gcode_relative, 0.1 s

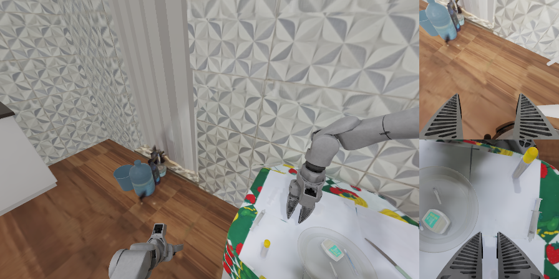R 445 -309 73, -10 5 -99, 46 89 0, 31. L 442 218 -152, 51 -2 -86, -1 -100 2, 119. Base. Camera 47 23 692, 84 1 -54, 0 -100 0

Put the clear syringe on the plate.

T1 G91 G1 X10.6 Y24.9 Z-2.5 A0.8 B0.7 C-3.1 S32.2
